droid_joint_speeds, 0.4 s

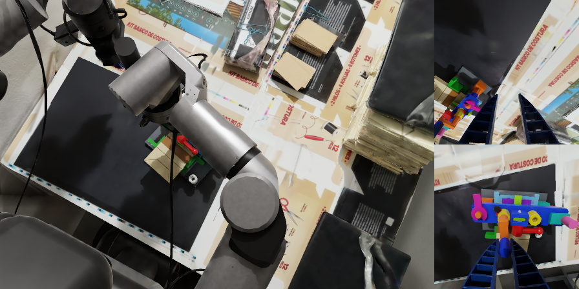R joints -106 -29 77 -75 -101 86 -9, 376 33 174, 0 0 -100, -18 -98 0, 18. L joints -86 54 -58 -61 92 98 -57, 477 222 187, -3 -8 -100, 87 50 -7, 32. Camera 229 -168 971, 19 10 -98, 44 -90 0

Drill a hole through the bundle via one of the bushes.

[0.00, 0.00, 0.00, -0.01, 0.00, 0.00, 0.01, 0.86, 0.00, 0.00, 0.00, 0.00, 0.00, 0.00, 0.00, 0.68]
